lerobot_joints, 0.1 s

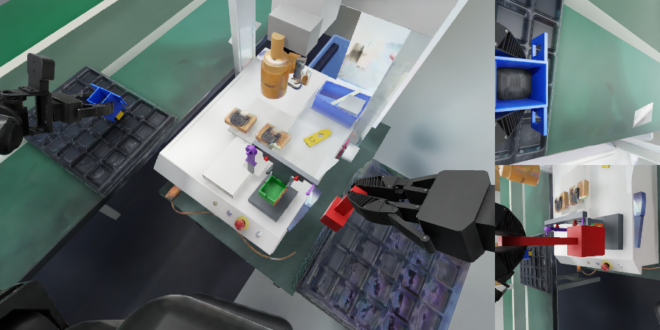R joints 61 -106 -110 -128 65 -73 -11, 324 -135 355, 27 63 -73, -92 39 -1, 10. L joints 42 144 -33 -97 143 -33 -32, 526 532 112, 73 -19 -65, -22 -98 4, 50. Camera 160 -9 711, 42 12 -90, 26 -96 0
{"right_j1.pos": 61.2, "right_j2.pos": -105.8, "right_j3.pos": -109.9, "right_j4.pos": -128.2, "right_j5.pos": 64.8, "right_j6.pos": -73.0, "right_j7.pos": -10.5, "right_grip.pos": 11, "left_j1.pos": 42.1, "left_j2.pos": 144.4, "left_j3.pos": -33.4, "left_j4.pos": -96.5, "left_j5.pos": 143.0, "left_j6.pos": -32.8, "left_j7.pos": -32.2, "left_grip.pos": 53}

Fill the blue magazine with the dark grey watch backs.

{"right_j1.pos": 61.2, "right_j2.pos": -105.8, "right_j3.pos": -109.9, "right_j4.pos": -128.2, "right_j5.pos": 64.8, "right_j6.pos": -73.0, "right_j7.pos": -10.5, "right_grip.pos": 0, "left_j1.pos": 37.8, "left_j2.pos": 146.8, "left_j3.pos": -25.4, "left_j4.pos": -106.0, "left_j5.pos": 145.1, "left_j6.pos": -29.9, "left_j7.pos": -22.6, "left_grip.pos": 40}
